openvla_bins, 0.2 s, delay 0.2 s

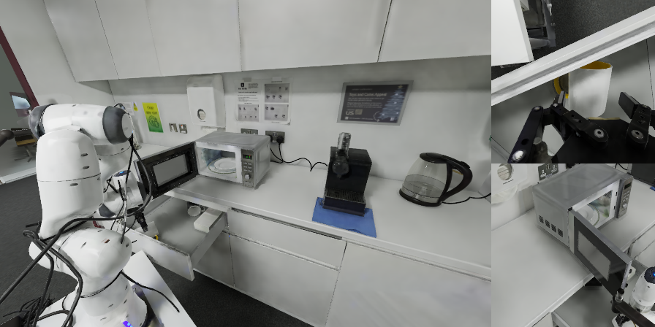R -550 338 993, 1 87 50, -66 -37 66, 87. Camera 594, -4 -91 -41

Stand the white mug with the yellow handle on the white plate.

129 140 137 128 128 128 255
